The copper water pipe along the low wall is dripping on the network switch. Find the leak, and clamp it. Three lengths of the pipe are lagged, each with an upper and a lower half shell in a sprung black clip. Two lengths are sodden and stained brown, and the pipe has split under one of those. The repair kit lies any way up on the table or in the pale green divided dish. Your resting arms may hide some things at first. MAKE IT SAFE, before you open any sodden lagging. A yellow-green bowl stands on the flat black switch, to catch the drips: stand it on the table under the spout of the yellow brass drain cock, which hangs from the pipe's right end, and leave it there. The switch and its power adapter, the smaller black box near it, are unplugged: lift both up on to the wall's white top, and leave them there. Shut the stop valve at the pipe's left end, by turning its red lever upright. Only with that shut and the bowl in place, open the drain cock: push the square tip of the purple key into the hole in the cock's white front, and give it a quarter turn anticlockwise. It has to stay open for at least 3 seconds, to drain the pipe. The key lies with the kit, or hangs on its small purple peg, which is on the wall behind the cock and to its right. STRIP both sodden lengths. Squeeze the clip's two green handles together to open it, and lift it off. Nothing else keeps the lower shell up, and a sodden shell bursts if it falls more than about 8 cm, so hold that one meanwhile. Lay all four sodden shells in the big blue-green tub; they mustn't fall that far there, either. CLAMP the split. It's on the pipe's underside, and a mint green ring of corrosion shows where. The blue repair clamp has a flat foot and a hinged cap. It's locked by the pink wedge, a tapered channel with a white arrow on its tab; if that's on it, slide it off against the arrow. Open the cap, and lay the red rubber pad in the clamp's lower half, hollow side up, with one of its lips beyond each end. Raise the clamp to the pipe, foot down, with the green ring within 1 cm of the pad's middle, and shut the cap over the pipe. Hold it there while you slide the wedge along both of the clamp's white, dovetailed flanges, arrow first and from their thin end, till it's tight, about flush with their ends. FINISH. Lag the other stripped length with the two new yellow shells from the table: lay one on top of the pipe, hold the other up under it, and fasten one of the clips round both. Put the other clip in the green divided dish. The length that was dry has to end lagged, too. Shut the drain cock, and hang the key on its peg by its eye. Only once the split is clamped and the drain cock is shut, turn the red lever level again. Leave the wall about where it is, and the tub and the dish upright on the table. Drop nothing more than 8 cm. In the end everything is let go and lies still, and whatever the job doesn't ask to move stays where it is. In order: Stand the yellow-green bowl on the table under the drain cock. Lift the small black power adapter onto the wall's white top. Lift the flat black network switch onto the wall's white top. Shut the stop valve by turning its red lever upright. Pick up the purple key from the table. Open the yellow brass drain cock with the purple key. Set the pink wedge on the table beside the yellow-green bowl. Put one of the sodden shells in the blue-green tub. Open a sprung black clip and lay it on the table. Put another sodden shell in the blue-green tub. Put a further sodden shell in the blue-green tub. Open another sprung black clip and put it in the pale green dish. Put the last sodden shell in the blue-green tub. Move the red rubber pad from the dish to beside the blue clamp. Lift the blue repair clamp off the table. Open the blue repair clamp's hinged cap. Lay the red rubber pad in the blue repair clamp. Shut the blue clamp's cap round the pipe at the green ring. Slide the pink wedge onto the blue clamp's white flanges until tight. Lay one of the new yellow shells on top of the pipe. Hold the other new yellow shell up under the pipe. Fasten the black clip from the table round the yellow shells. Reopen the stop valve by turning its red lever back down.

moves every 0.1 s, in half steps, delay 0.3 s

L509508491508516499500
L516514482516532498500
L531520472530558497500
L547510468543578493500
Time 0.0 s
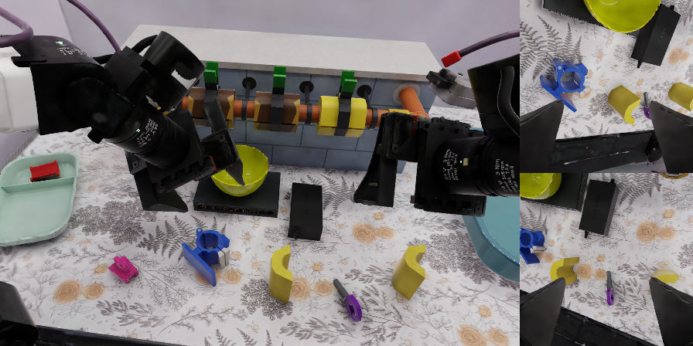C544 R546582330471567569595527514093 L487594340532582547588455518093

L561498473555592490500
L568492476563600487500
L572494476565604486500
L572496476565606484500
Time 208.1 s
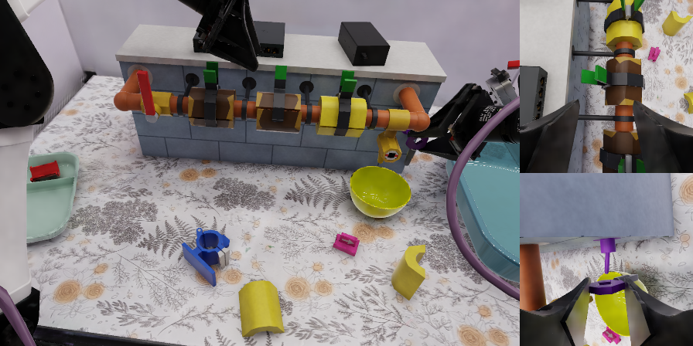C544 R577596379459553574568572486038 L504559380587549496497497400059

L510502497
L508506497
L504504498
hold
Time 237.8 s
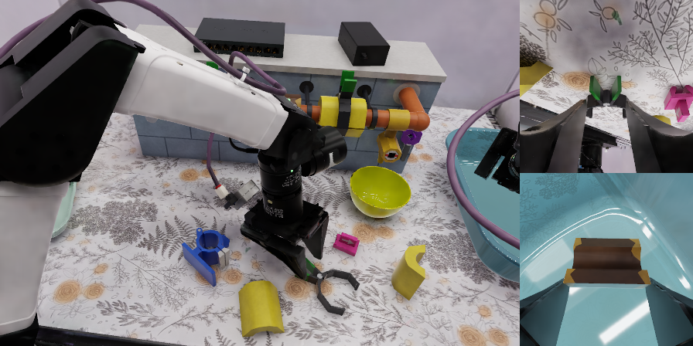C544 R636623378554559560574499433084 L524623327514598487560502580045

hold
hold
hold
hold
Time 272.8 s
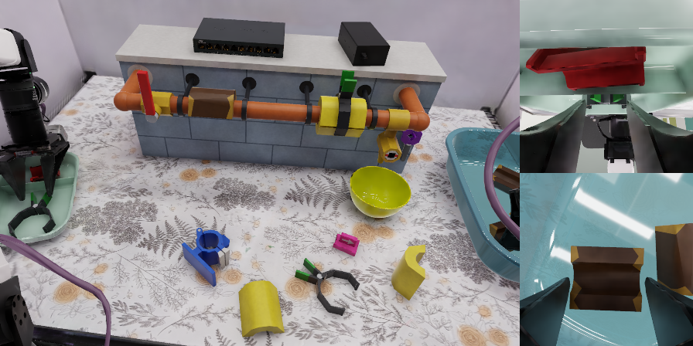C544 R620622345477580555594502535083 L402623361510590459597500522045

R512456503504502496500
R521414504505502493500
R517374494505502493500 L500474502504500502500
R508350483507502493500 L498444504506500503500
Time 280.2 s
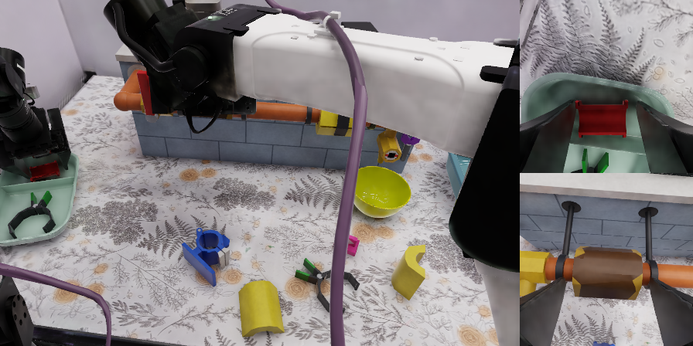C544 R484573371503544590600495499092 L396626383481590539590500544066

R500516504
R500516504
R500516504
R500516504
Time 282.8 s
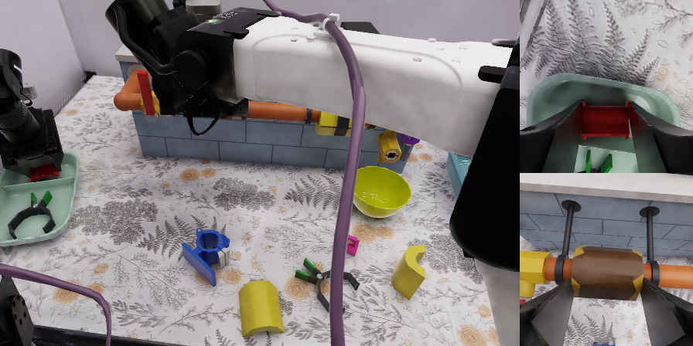C544 R484574371502544590600496500071 L395626382480590540590500544048

R502508502
R502482502498500502490 L497464508504498500490
R500454504498500504490 L496428515
R500440496 L504412500506502501490
R498428486502502502490 L512408484508504501490
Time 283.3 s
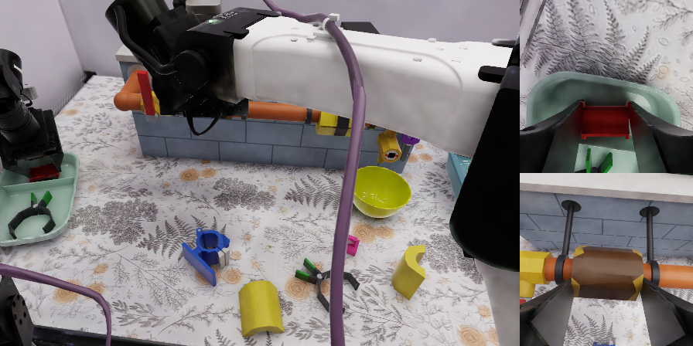C544 R484574371502544590600496500071 L395626382481590539590500544048

R512426450506502501490 L539422437517514504490
R526426414508502499490 L561440404523522507490
R535432383508504497490 L588458371525534507490
R536420361510504501490 L596454376531542508490
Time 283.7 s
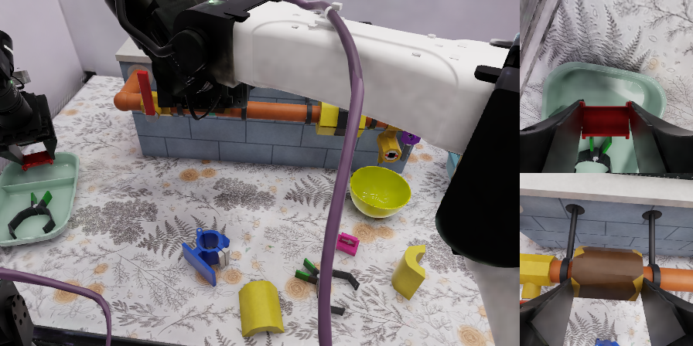C544 R484572372501547588600497500071 L395615381480589540590500543048

R552430353504498500490 L607458395533554506490
R578446376504502502490 L617468398529564503490
R635458418502510502490 L634488406518578500490
R667456447503514508490 L642502407508586497490
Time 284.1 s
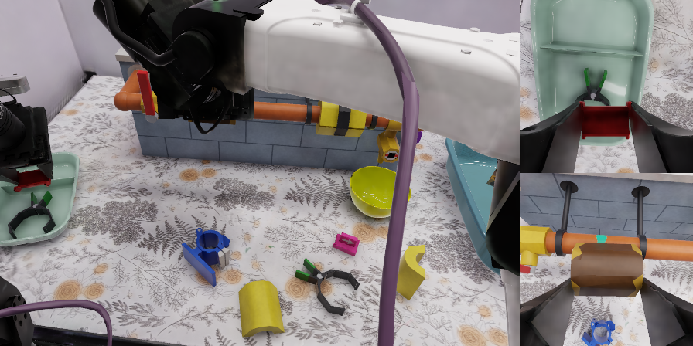C544 R486570359500549587600497501071 L408608359485585551595499530048

R682458453503512508490 L646510419502590498490
R678462453501508510490 L643512427496590498490
R668472456501502510490 L639498448496586500490
R660486459501498506490 L635482466500582500490
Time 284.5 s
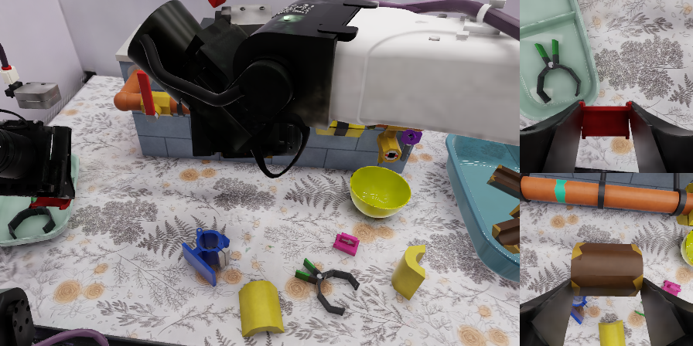C544 R503571344502553585600495501071 L427602345505576564600499493048

R660498470500494502490 L633472485502576500490
R658502476502490498490 L633464503506572499490
R655502480502488498490 L630472509504568500490
R651502483504484496490 L628480511504564500490
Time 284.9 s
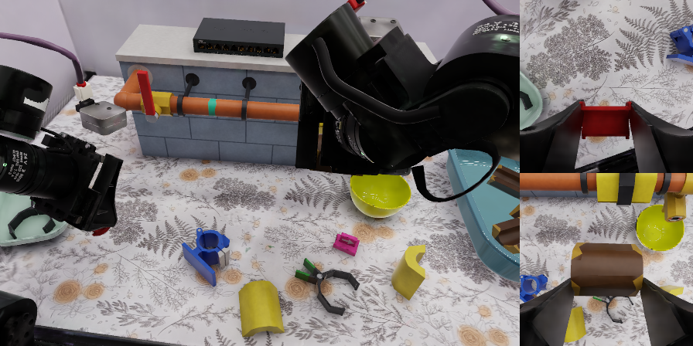C544 R533572338504557582600500495071 L449601335533578554586500448048

R647502485504478496490 L627482518506562499490
R643506486503474494490 L629482519506562499490
R633510503501466492490 L631486519506564499490
R617512521499456492490 L631494515502566502490
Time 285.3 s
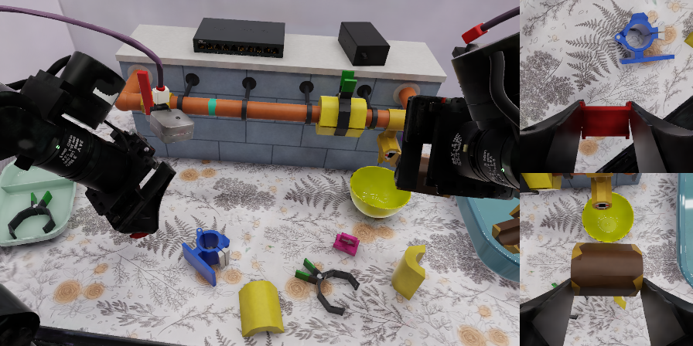C544 R558576335507560580600502490071 L465600333544582537565499424048

R606498560503446490490 L637504514500568504490
R601484591509440487490 L643508516501570506490
R598476618512436484490 L631518515500564504490
R608458635522438481490 L614528511498558504490
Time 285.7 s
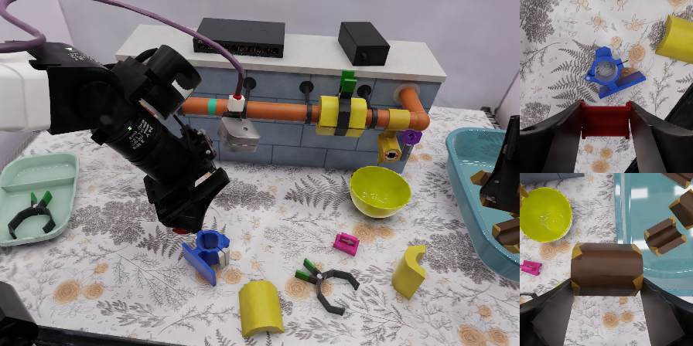C544 R591582332510565576599504484071 L484600334548586517534499406048

R610462636524444479490 L596540513500546502490
R610474630520450480490 L591548518502538498490
R576492614518458480490 L565562509502528498490
R544504602518466480490 L544570501500520498490
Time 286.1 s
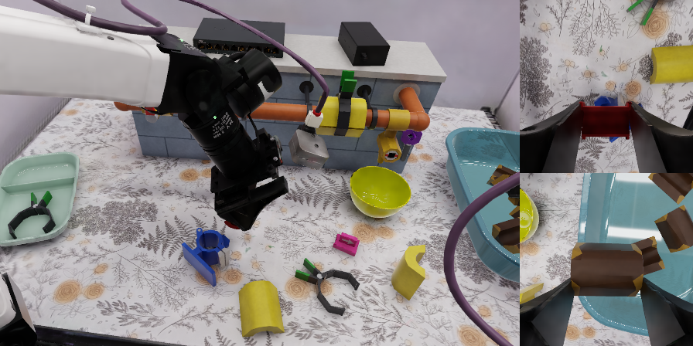C544 R610591344493572569600509501071 L503604338546589501505499400048

R505532576516474482490 L528570499500514496490
R485552564513480486490 L518574498500510496490
R478554557513484488490 L512576497500506496490
R477556545509486493490 L512572499499504494490
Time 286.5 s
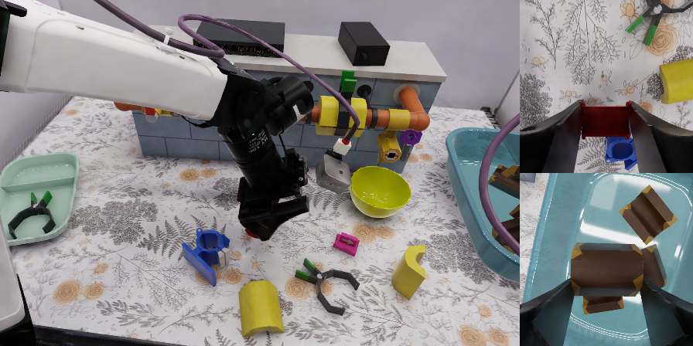C544 R623599358485572568599507514071 L510613339542590495492498400048

R488542538511490491490 L516548500501504492490
R496532535515494490490 L518528502501504492490
R495528531515494490490 L516514502501504492490
R495528529513494490490 L514512498499502492490
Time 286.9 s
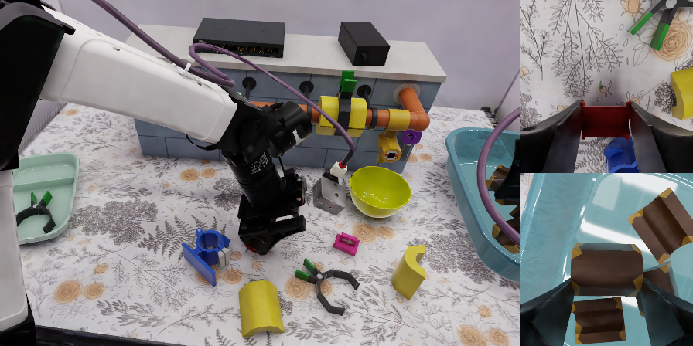C544 R621612362481572567598507520071 L510623339540591493490497401048

R497508530511494491490 L512512497499502494490
R497490530511494491490 L509512495497502494490
R493488523507494493490 L507512495
R490486519506494495490 L505510493
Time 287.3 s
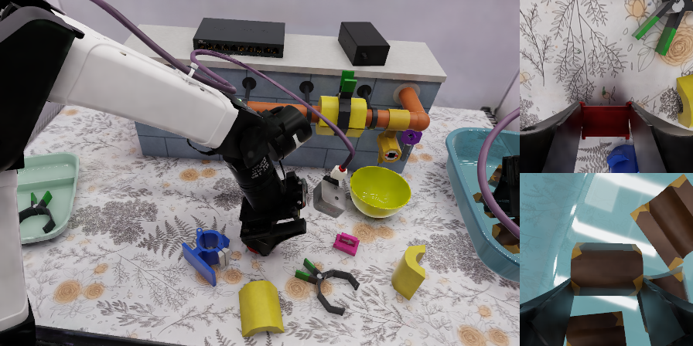C544 R621620362482570569598505520071 L511624339542591495490499401048

R490486517506494495490 L504506496
R490486517504494496490
R492486515504494496490
R495486513504496496490
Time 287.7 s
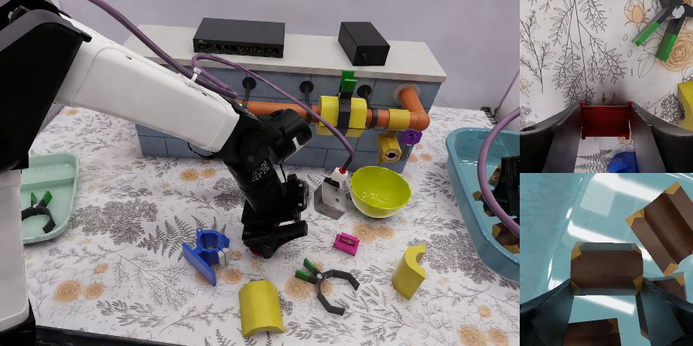C544 R621621364483569570598504520071 L512626339544590493489498401048

R503486510
R507488507
R507488507
R507488507
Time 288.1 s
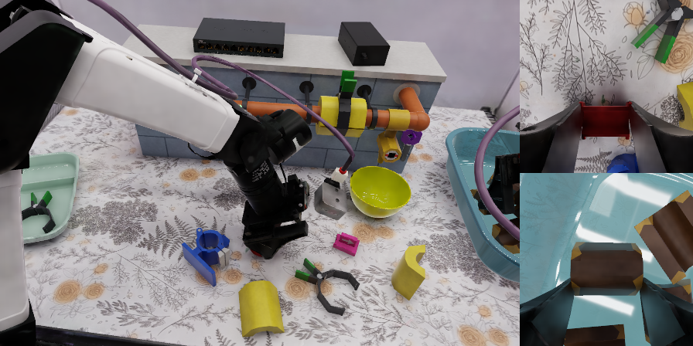C544 R619621365482569570597503522071 L512626339544589493489498401048

R507488507
R507488507
R507488507
R504492504
R502494502
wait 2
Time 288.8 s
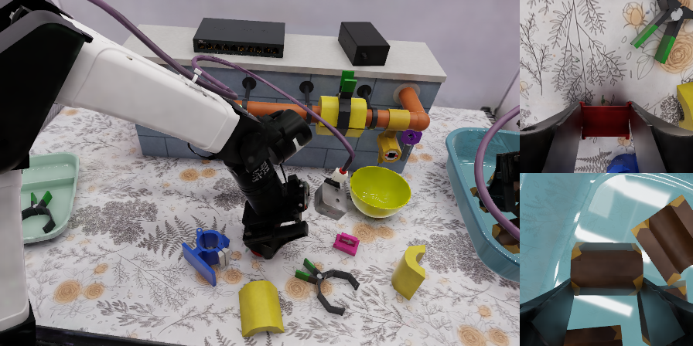C544 R620620366482568571597502522071 L512626339544589493489498401048

R500498500500500500516 L498500500500500500522
R500498500500500500516 L498500500500500500522
R500498500500500500515 L498500500500500500521
hold
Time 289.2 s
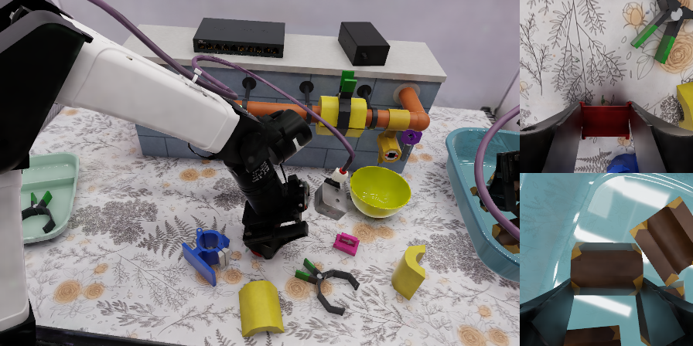C544 R620620366483568571597502522071 L512626339544589493489498401048

hold
hold
R498502496
R498502496
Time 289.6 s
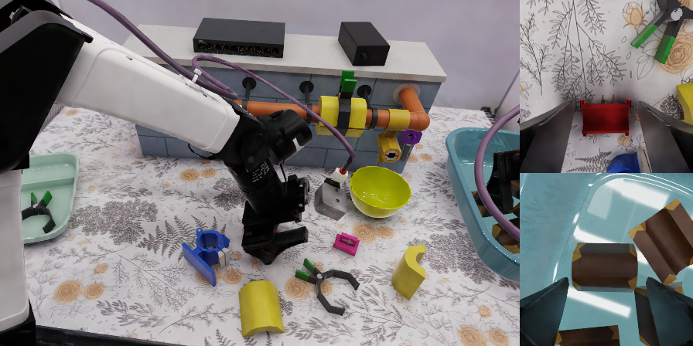C544 R620619366483568571597501522086 L512626339544589493489498401069

hold
R498502496
R498504496
R506456495502500500500
R511406495508500499500
R484392466502500500500 L507454505504500498500
R453400439496500502500 L511410511505500493500
R411432406487498510500 L507382509505498491500
R388460388481500512500 L505358511509496487500
R358488369474498515500 L465378494506480481500
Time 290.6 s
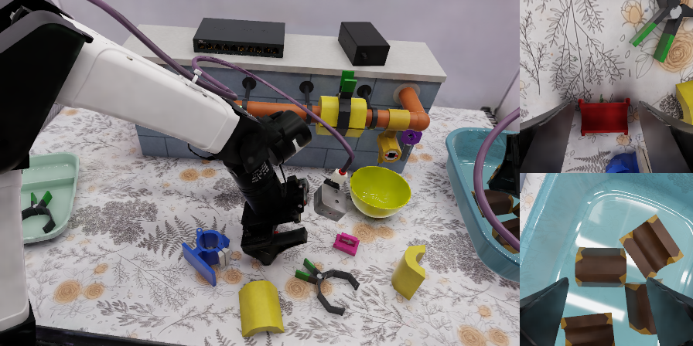C544 R621605366485565575597496522086 L512626338543590492489497401069

R345498359469500514500 L423410479502464480500
R342510365467498512500 L382430473501442474500
R346522373463496508500 L367434483504428465500
R346548391456492505500 L370432493515420456500
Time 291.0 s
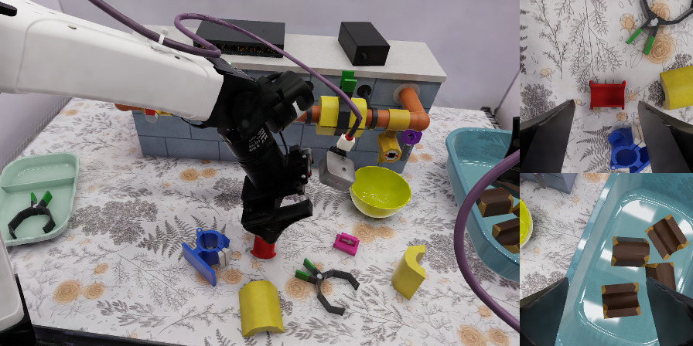C544 R605589353484563576596493526086 L511610338548587496491501400069

R350566405450492502500 L371432501523414451500
R346566425451490496507 L367446497525412453500
R350554443457492491507 L358456494525412457500
R354550456460494486505 L364464493521416459460
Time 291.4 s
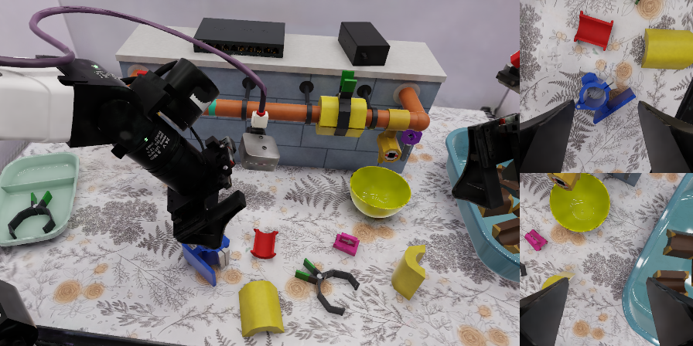C544 R577583338475567570592494539086 L487602331559580514523501403069

R356542470466496484500 L368470489518422462460
R358544488467500480500 L394478492512438468471
R361548496469500477500 L421486493507452475500
R360552504469500473500 L463496490498478486500
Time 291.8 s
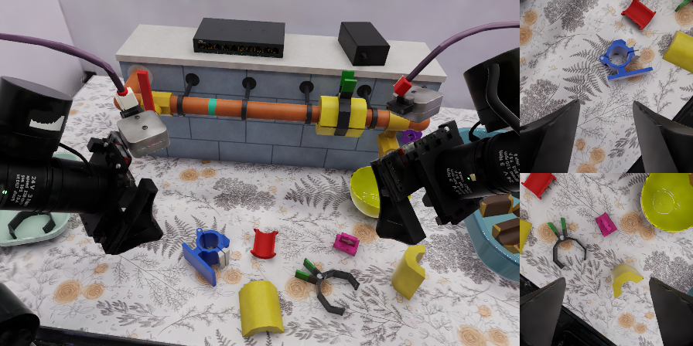C544 R552588328465578552583499556092 L468595329563561548557505418058

R356554509469498471500 L491500491497494490500
R358558510469494471500 L505500493495502494500
R366562505466492470500 L506496499
R398554506473496473500 L502494502
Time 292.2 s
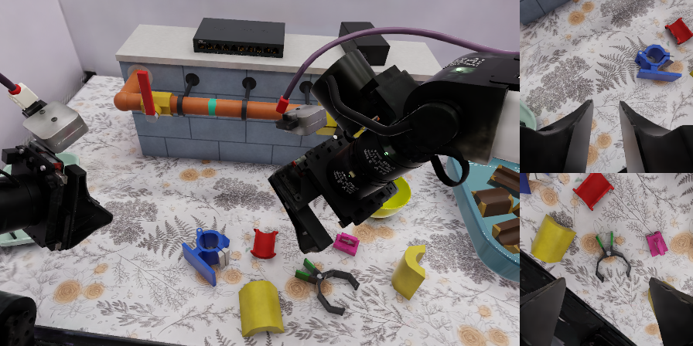C544 R526594325469589535576501565092 L452590329551546572581502441030

R422548505477498474500 L502492504
R440550507481500476500 L500492504
R441550511483498476500 L501492506
R459570507483500478500 L499492506
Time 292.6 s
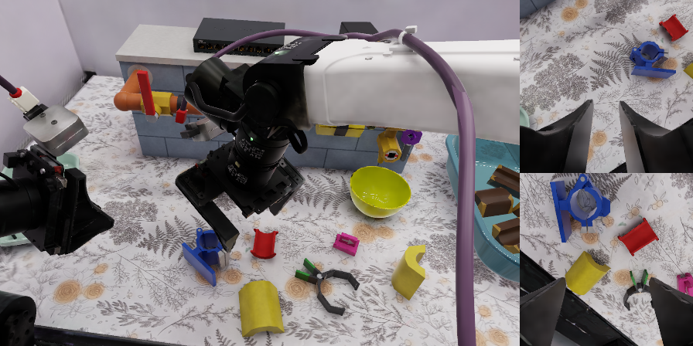C544 R498602330477595520570502571092 L453591327553547570580499440030

R481588496483502478500 L501492506
R510576485486504480500 L500492504
R517552486488504483500 L500492504
R513530488493504489500 L499492506
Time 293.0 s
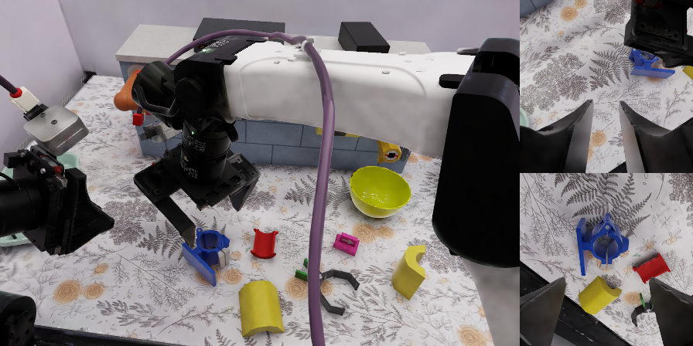C544 R485606334481597516568501573092 L453591327553548570580498440030

R513526488493504489500 L498492504
R513526490493504489500 L498494504
R513526488493504489500 L498496502
R511524491493504491500 L498496502
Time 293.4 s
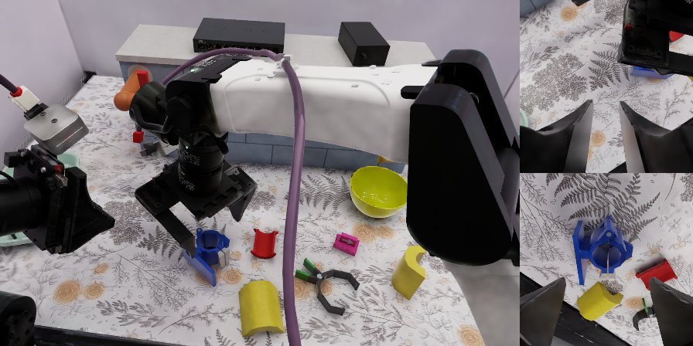C544 R485611334485598514568501573092 L453591327553547570580498440030

R509518493495502493500 L498496500
R506508497
hold
hold
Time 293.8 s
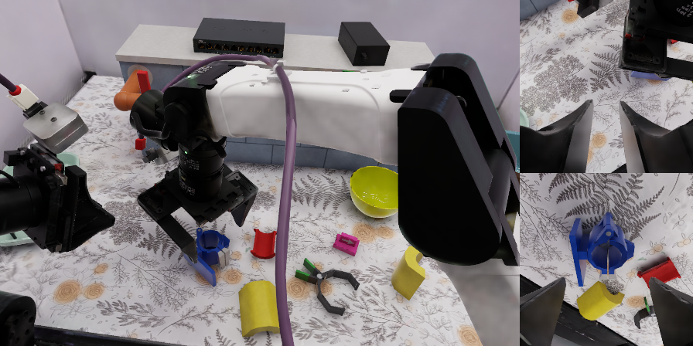C544 R487614333488599511569500572092 L453591328553547570580499440030

hold
hold
hold
hold
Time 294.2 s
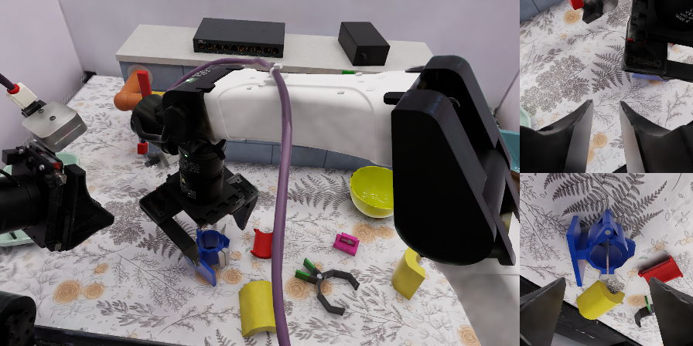C544 R487615332490599510569500572092 L453590328553547571581499441030

R487516508
R476534515
R483560510500500498500
R498580500495500493500
R504576498497500494500
R504572500
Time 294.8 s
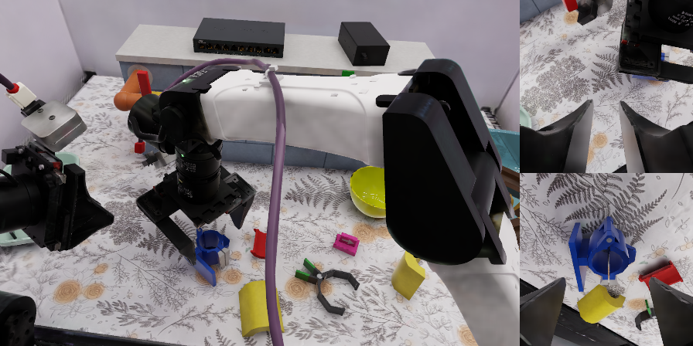C544 R485616333489599510569500572092 L453590328553546571581499441030

R494544505502500502500
R483518512505500506500
R485504512505500506500
R491502507
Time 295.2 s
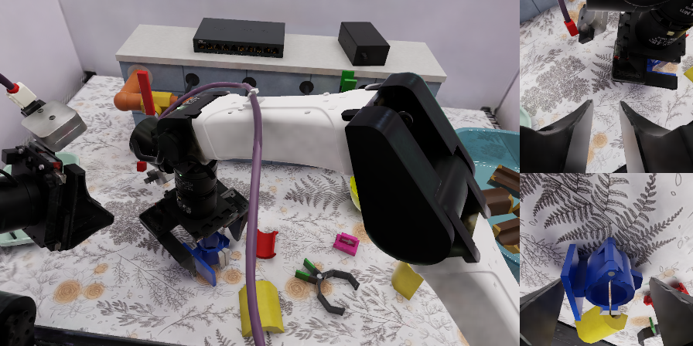C544 R485624333492599509569499572092 L453590328553546571581499441030

R491502507
R493504507
R493504507
R493504505
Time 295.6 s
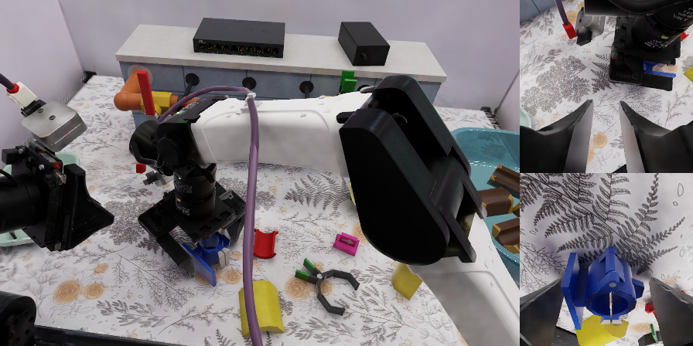C544 R484626334491599509569500572092 L453590328553546571580499441030

R494504505
R496504504
R498502502
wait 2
R502500500500500500460
